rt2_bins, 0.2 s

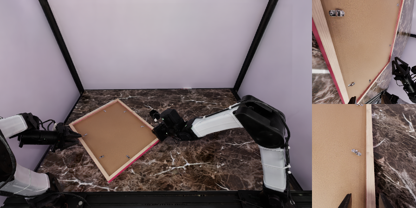R 323 21 51, 56 54 -63, 70 -72 0, 34. L 229 380 105, 38 -68 -63, 45 -46 77, 29. Camera -177 16 671, 75 1 -66, 0 -100 -1

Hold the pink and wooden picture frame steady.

0 129 125 123 128 128 128 156 128 128 128 128 128 128 172
